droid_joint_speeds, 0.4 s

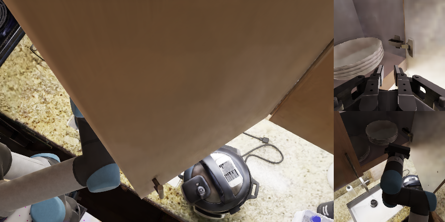R joints -227 -99 71 -135 -88 9, 477 -299 903, 68 -67 -30, -73 -67 -15, 20. Camera 131 -411 1825, 26 15 -95, 51 -86 0

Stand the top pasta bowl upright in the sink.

[0.32, 0.58, -0.77, 0.35, -0.76, 0.45, 0.76]
